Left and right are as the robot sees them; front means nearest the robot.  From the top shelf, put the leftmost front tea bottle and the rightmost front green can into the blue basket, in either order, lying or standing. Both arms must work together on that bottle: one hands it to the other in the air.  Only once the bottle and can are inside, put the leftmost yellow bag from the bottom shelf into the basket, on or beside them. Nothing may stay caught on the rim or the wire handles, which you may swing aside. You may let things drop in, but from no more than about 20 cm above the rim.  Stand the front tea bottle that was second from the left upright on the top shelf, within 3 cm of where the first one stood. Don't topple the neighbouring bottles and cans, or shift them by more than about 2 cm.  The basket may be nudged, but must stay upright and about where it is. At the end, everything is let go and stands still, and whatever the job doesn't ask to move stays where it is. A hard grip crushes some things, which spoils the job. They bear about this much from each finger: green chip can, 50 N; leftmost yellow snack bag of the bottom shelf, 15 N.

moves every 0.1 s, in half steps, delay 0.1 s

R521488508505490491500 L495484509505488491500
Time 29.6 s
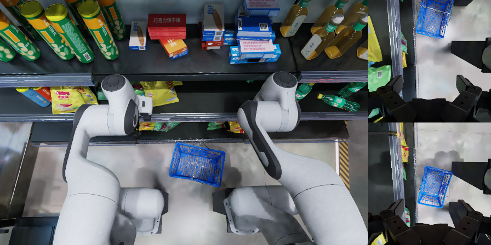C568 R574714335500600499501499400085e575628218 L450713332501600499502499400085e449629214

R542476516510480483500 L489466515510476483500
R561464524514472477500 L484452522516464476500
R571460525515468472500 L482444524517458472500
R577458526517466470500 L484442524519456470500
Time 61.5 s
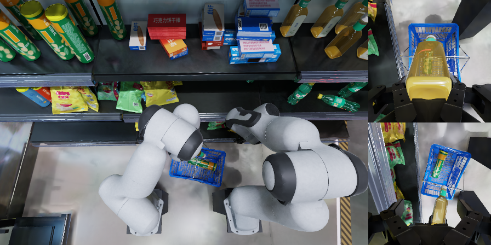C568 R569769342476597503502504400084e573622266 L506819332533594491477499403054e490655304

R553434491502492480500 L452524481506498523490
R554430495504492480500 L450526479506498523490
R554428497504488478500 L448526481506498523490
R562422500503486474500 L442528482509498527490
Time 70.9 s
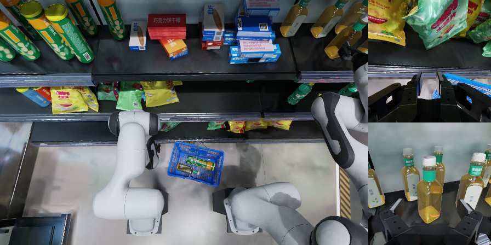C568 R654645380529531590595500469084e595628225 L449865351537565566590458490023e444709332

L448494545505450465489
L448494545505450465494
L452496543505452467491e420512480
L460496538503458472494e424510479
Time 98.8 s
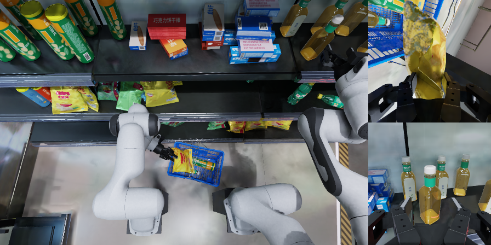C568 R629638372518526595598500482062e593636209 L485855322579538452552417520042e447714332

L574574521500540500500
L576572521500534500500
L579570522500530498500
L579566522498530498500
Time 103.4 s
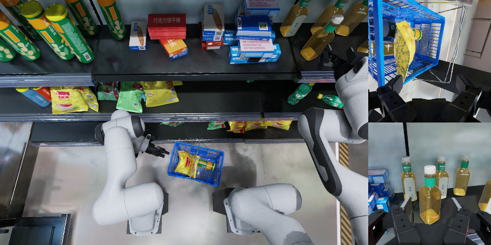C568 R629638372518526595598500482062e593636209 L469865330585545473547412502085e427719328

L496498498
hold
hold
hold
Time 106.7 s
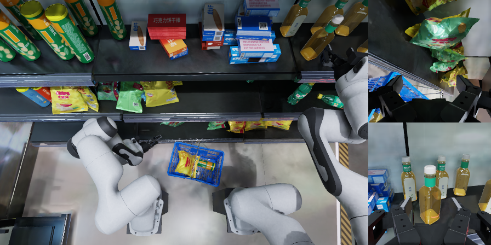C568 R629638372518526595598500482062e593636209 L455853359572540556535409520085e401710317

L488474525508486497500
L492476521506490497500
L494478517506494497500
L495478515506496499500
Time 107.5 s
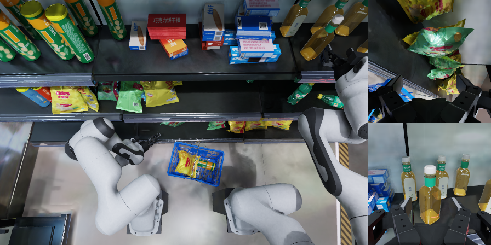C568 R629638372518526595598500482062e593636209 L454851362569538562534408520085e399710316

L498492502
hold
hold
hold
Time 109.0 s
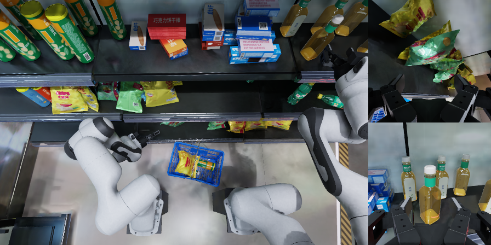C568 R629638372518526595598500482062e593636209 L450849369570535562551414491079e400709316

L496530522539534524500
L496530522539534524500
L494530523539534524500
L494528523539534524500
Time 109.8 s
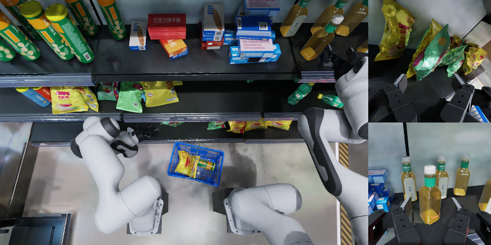C568 R629638372518526595598500482062e593636209 L447851378576533556563443447072e404714318

L496530520535536525500
L498528516532532521500
L497528512526528518500
L497526508524526516500
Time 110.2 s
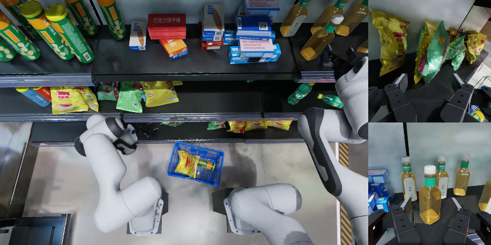C568 R629638372518526595598500482062e593636209 L446852383579533552561462431070e407716320

L497526506524526516500
L499526506524526516500
L498524504517522512500
L502522498511518507500
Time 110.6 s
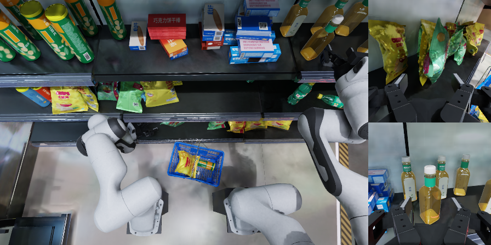C568 R629638372518526595598500482062e593636209 L445853385580534549558476422070e408718320

L503520494504514504500
L505520489502512502500
L505518487500512500500
L505518487500512500500
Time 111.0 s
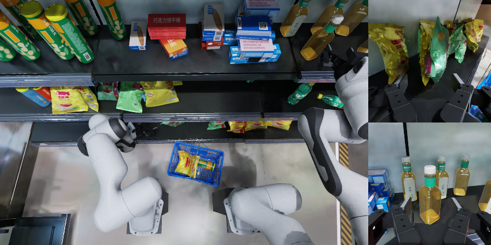C568 R629638372518526595598500482062e593636209 L445853386580534548557480420070e409719320

L503516492500508500500
L502512496
L500506500
hold
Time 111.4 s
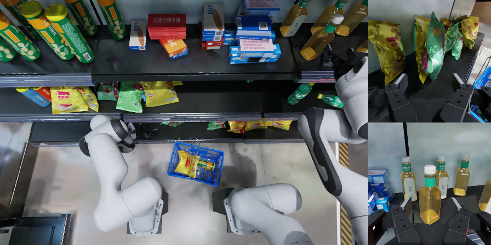C568 R629638372518526595598500482062e593636209 L445856385582534545553481417070e410721320

hold
L498496502
hold
hold
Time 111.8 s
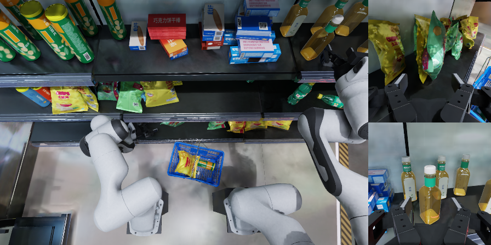C568 R629638372518526595598500482062e593636209 L445856385582534545553481417070e410722320

hold
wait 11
L521504510
L540512520
L553518529
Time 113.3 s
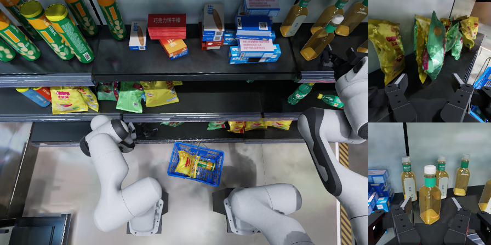C568 R629638372518526595598500482062e593636209 L446856385583534545553480417070e410722320

L556524535
L546530536
L525532532500494502500
L515534531500492502500
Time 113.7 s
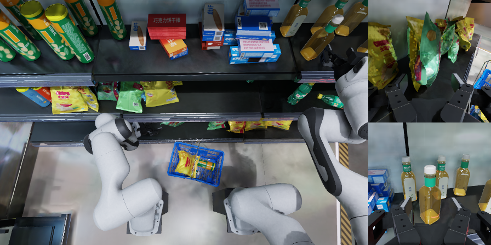C568 R629638372518526595598500482062e593636209 L455855387585533542549480416070e414722322

L509534531500490502500
L509534531500490504500
L511532531500490504500
L513532531500490504500
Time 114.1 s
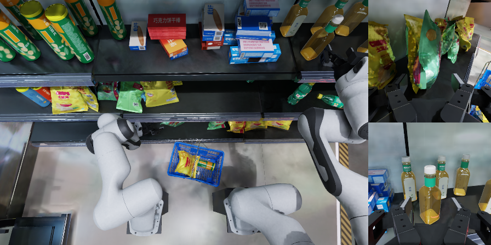C568 R629638372518526595598500482062e593636209 L457857389585533541549479415070e416724322

L513530531500490502500
L511530531500490502500e528534501
L505530528500490502500e526530501
L500528524500490504500
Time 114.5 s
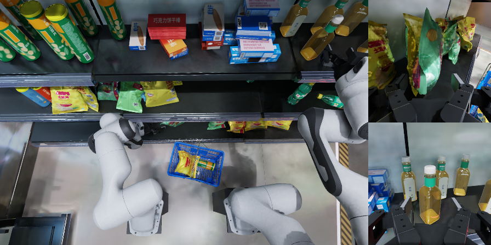C568 R629638372518526595598500482062e593636209 L460858390585534542550479416070e417725323

L498524518502492502500
L494522517502492502460
L492522517502492502460
L491522515502492502460
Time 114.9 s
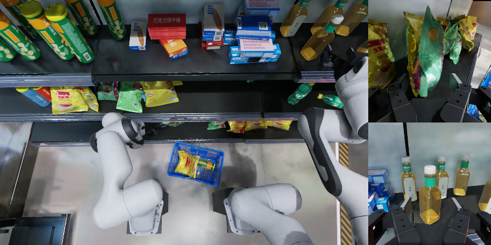C568 R629638372518526595598500482062e593636209 L461858391584534542550479416061e419726323

L495520513502494502460
L499516508502496502465
L501510506502498502475
L500504504500500502484
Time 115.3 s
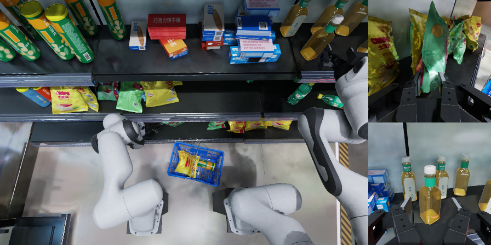C568 R629638372518526595598500482062e593636209 L460860393583534545553480418027e420728323

L500504500500500502485
L498504498500500502485
L498504498
L498504498
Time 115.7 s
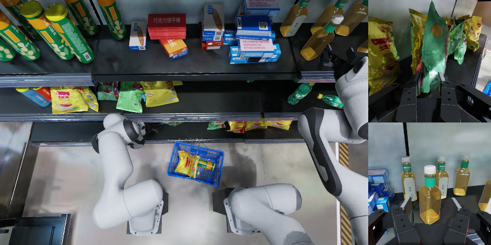C568 R629638372518526595598500482062e593636209 L460860393583534545553480418027e420728323

L498504498
L498504496
L498504496
L498504496
L500504496
L500504498
L500504498
L500504498
L500502498
L500502498
L491494491
L484486481
L471484469500496500490
L457482456500490500490
L448480445500486500490
L450476443500486498490
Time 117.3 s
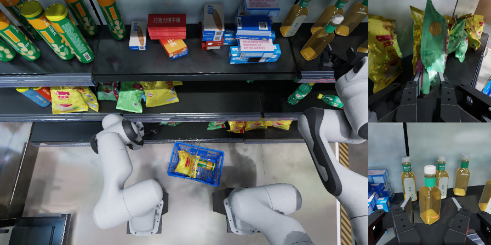C568 R629638372518526595598500482062e593636209 L456862391581535547555481419025e418728322

L461472452500488498490
L472468461500490498490
L479464470502492496490
L483464476502494496490
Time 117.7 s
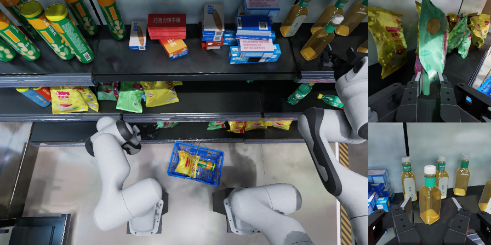C568 R629638372518526595598500482062e593636209 L449863385577536552561480423023e413727320

L486464479502496496490e484462504
L488462483e486462505
L490466485
L492468485
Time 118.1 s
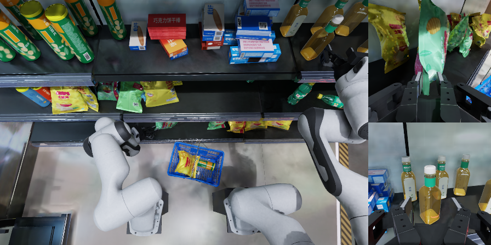C568 R629638372518526595598500482062e593636209 L447864382576537554563480425023e412726320

L492472485504498496490
L497472486504498496490
L499470490504500496490
L501468492503500494490
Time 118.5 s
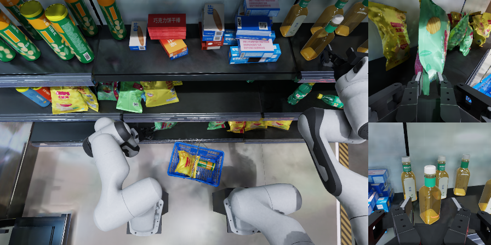C568 R629638372518526595598500482062e593636209 L445864381576537554563480425023e412726320

L501468492503500494490
L501468494503500494490
L501468494503500494490
L503468494503500494490
L504470498504500496490
L502476502
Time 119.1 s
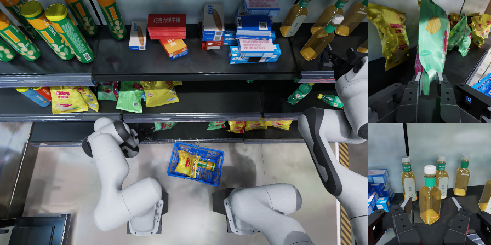C568 R629638372518526595598500482062e593636209 L445863380576536554563480425022e411725320

L502484504
L502492504
hold
L504504500
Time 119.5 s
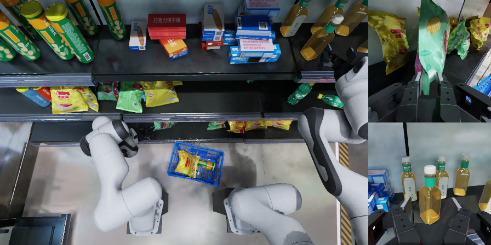C568 R629638372518526595598500482062e593636209 L445860380576535554563480425022e410722320

L504506500
L502504502
L502504504
L500504502
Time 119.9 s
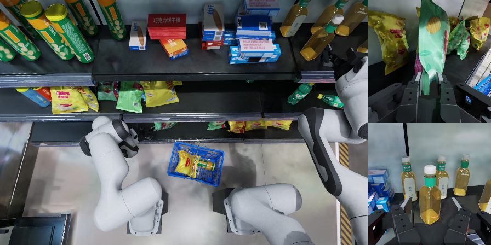C568 R629638372518526595598500482062e593636209 L446860380576535554563480425022e410722320

L500506502
L498506502
L498506502
L498506502
L498506502
L498506502
L498506502
L498504502
L498504502
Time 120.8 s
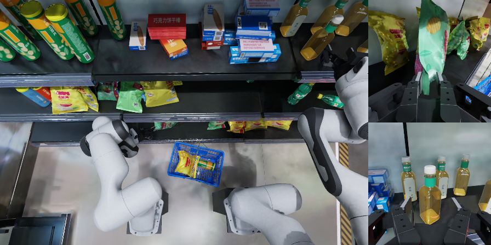C568 R629638372518526595598500482062e593636209 L446860380576535554563480425022e410722320

hold
hold
hold
hold
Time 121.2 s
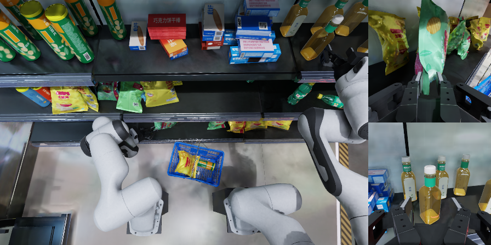C568 R629638372518526595598500482062e593636209 L445860380576534555563480425022e410723320

hold
L498498498497502510490
L496494496492506521490
L496490496489508531490
L497480494487510535490
L499476492486510538490
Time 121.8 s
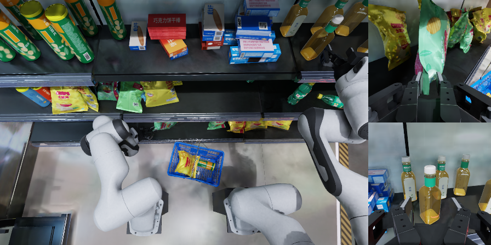C568 R629638372518526595598500482062e593636209 L444862380574542553563484424022e411721321

L497478486486510540490
L496482482487508531490
L496488478490506521490
L493492475493504515490
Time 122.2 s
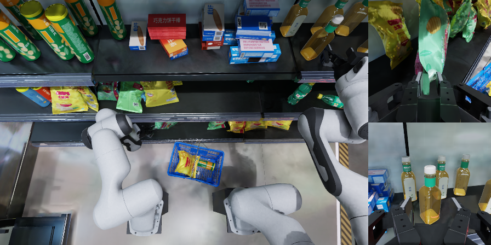C568 R629638372518526595598500482062e593636209 L444860382569555548562490422022e416713325

L491494475495502509490
L492496477497502508490
L492496479497500506490
L494496482497502506490
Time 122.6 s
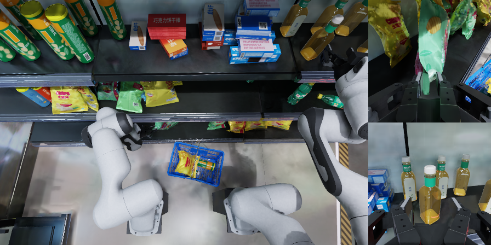C568 R629638372518526595598500482062e593636209 L444860381568557547562491422021e417711326

L497496488496502504490
L502496496
L504498500
L504498504
